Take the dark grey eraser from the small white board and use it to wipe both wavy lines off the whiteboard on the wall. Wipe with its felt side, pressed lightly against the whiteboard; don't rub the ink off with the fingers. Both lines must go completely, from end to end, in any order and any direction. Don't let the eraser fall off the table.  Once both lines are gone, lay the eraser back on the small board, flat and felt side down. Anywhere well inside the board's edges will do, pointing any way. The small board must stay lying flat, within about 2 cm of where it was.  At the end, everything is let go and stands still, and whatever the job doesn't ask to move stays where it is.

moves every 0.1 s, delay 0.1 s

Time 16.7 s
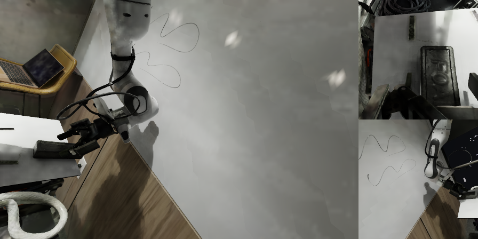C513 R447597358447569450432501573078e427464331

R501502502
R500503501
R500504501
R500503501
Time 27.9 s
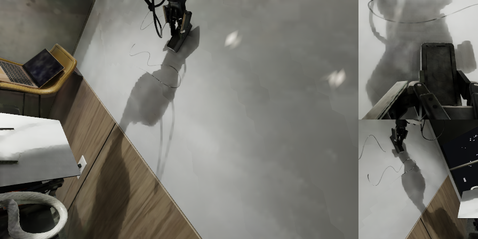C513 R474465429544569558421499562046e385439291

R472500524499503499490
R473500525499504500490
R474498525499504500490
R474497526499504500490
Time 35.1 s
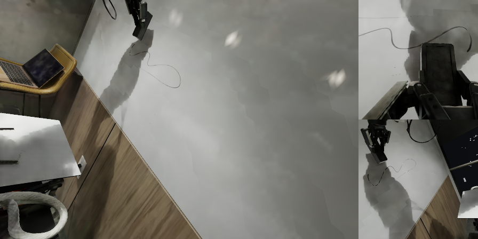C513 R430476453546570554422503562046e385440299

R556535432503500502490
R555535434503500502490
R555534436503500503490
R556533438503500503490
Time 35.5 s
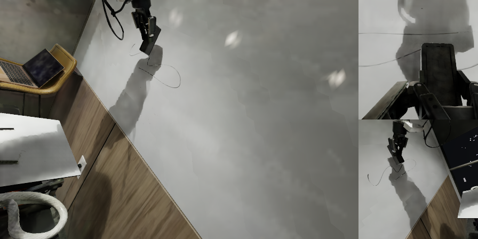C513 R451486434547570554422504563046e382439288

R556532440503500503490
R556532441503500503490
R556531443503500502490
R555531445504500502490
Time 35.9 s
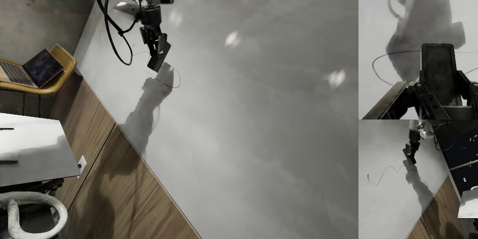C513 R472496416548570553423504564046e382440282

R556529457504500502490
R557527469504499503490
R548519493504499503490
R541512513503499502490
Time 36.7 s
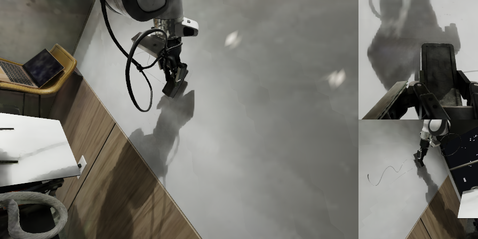C513 R498507403547569555423502563046e393439285

R514497518
R513497516
R510498512
R508499510
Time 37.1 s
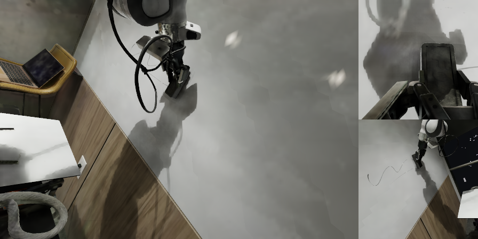C513 R500507406547569555423502563046e395440288

R506499509
R505499508
R504498508
R504498507
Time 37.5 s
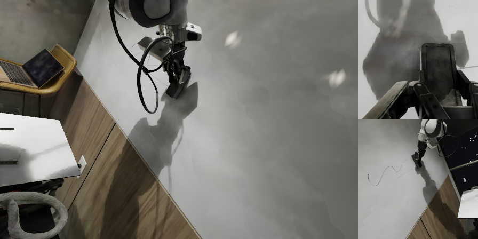C513 R501507407547569555423502563046e396440289

R504499506
R503499505
R498499509
R492500512
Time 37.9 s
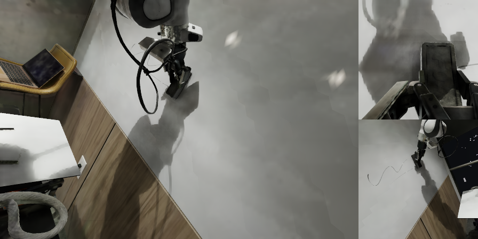C513 R502507407546569556423500563046e396440290

R482500518
R472500524
R464500528
R463500528
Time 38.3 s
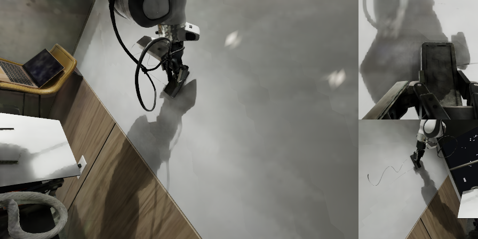C513 R498507411545569557422500563046e396440290

R466500525
R468500522
R470501521
R473501519500503499490
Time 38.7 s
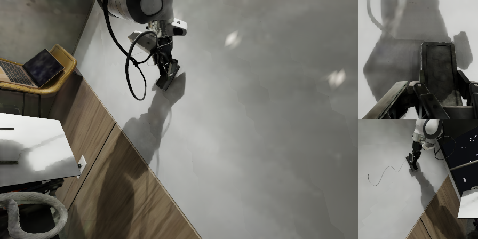C513 R486507421545569558421499562046e394440292

R475502518499503499490
R476503518499503499490
R475503518499503499490
R475503519499503500490
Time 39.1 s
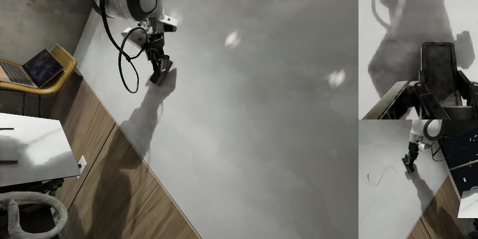C513 R477507428545568558421499562046e393440295

R475503519499504500490
R476503519498504500490
R477503519498504499490
R478502518498504499490
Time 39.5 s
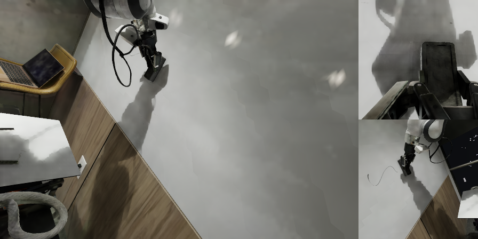C513 R467508436544568559421498561046e393440298

R478501519498504499490
R479501519498504499490
R479500519499504498490
R479499520499504498490
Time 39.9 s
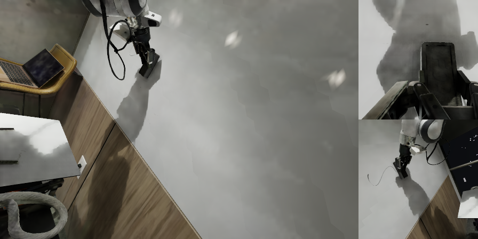C513 R458509444544569558421498561047e393440301

R479498521499504498490
R478498521499504499490
R477497522499504498490
R477496522499504498490
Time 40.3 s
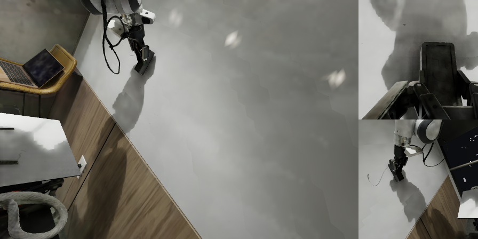C513 R450509451544569558421499561047e393441305

R477496522500504498490
R478495522500504498490
R479494522500504498490
R480494522499504498490
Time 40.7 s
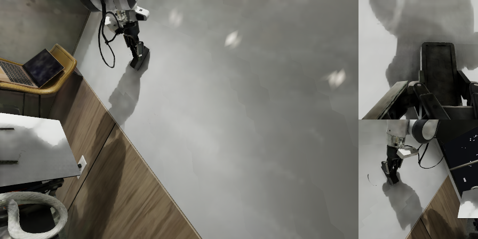C513 R440508459543569558421498561047e394442309

R479494522500504497490
R479493522500504497490
R479493522500504497490
R480494522500504497490
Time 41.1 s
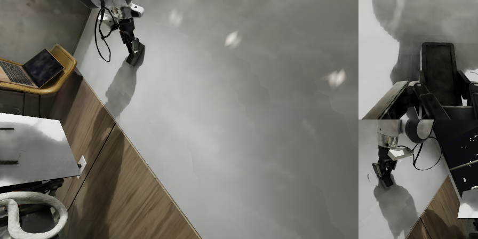C513 R431507466543570558421498561047e394444314

R481494523500505497490
R481494523500505497490
R482494524501505497490
R484494524501504497490
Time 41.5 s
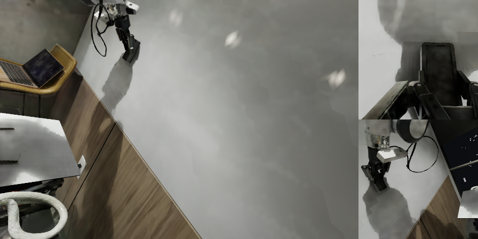C513 R422507474543570557421499561047e394446320

R492494518501504497490
R495494515501504497490
R497492513501505497490
R498491512502505497490
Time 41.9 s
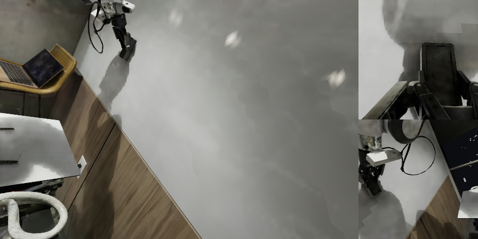C513 R415508479543571556421499561047e394448325

R499491511502504497490
R501491509502504497490
R503491507502504497490
R504491506502504497490
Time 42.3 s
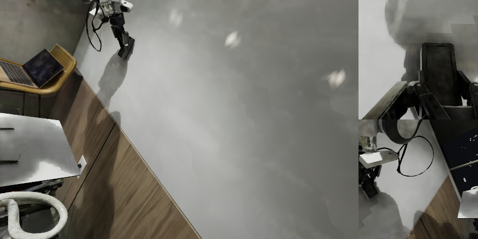C513 R412508482542571556421499561047e394450328

R503491506503504497490
R503491506503505496490
R505491504502505496490
R507491502502505497490
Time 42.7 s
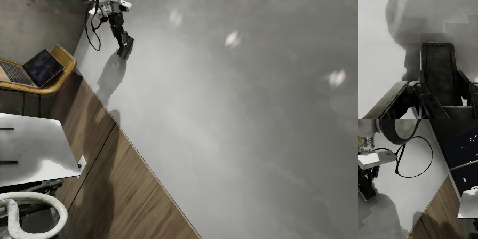C513 R410508484543571556421499561047e394451330

R510491501502504497490
R511491499502504497490
R500500500500500500490
hold
hold
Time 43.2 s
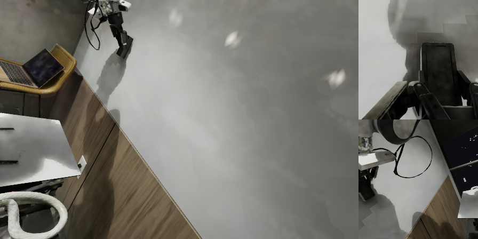C513 R408508485543571556421499561047e394451330

R503499498
R504498497
R504497497
R504497497
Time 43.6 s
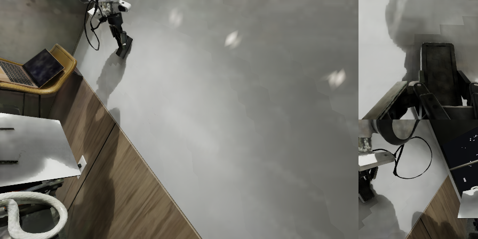C513 R408508485542571556421498561047e394452331

R504498497
R504498497
R504498497
R504498497
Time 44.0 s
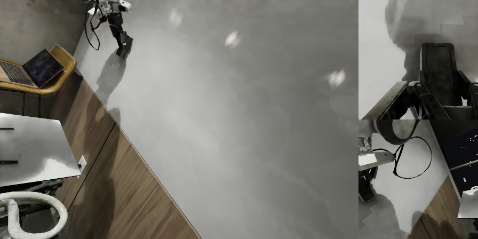C513 R408508485542571556421498561047e395452331

R504498497
R499499492
R494499487
R482501469
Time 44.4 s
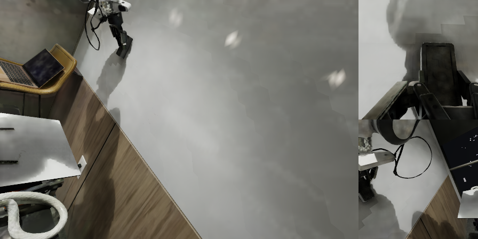C513 R408508485542571556420499561047e394451330

R470504453499501502490
R466513431495501505490
R469521415491501509490
R485532406486501514490
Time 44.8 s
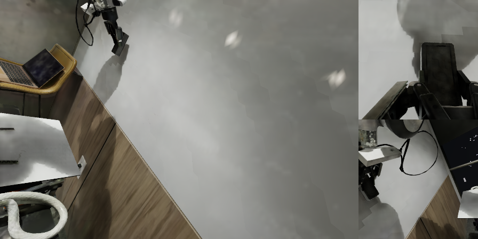C513 R403509475542572554421500561047e392447323

R501538403482500516490
R512541404481500517490
R517542407480499518490
R517542409480499518490
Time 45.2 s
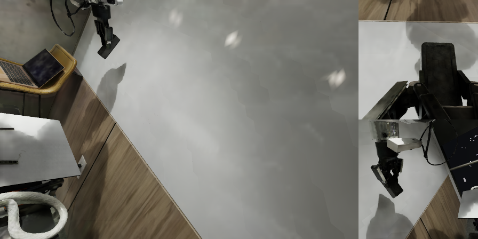C513 R404519450532586539422500563047e387442308

R514541412481499519490
R512540414481499519490
R511539415482499520490
R511538417482499520490
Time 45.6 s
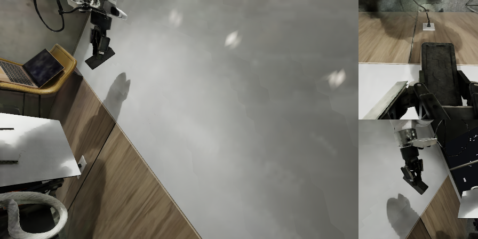C513 R413532425517597517423502564047e386440298

R511537419483500520490
R511537421483500521490
R510537423483500521490
R509537424483500521490
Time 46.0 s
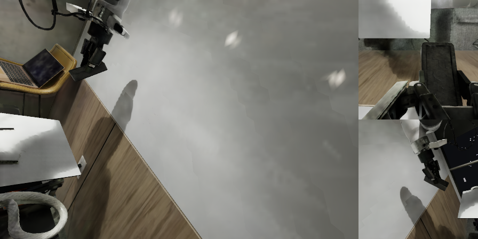C513 R420545399501600495424504565047e386439293

R509537426484500521490
R508540430484501522490
R508544433483501523490
R507553442482501523490
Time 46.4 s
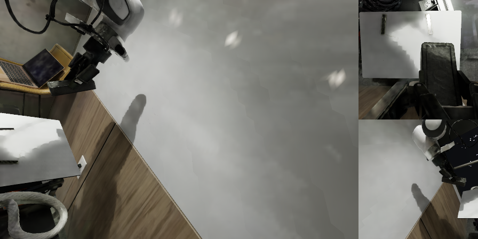C513 R427556374484595474424505565047e390440295

R506562450482502523490
R504571464482501522490
R503577475482501521490
R502570489484501518490
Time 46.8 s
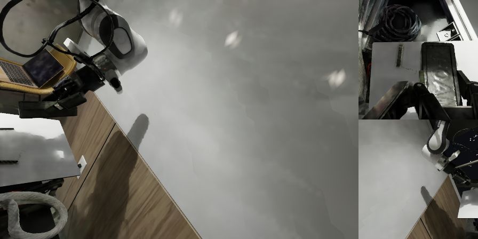C513 R430573356466584457424503565046e400442306

R502561500487500515490
R503546507491500511490
R502533510494500509490
R502518511497501506490
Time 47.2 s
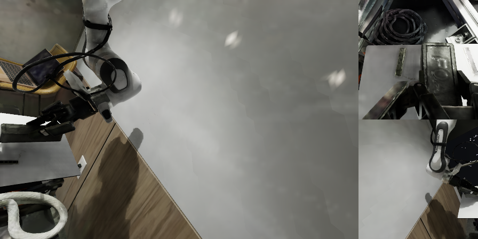C513 R430591351456572446424502565046e413451323

R501508510499501504490
R501501510500501503490
R500499508
R499499507
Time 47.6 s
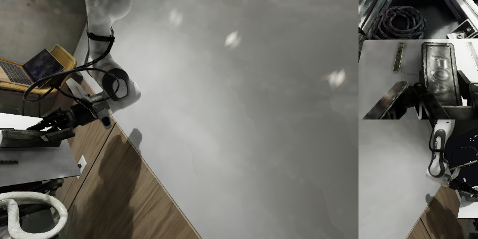C513 R431594352454569444424503565046e416455328

R498500507
R498501506
R497501505
R497501504
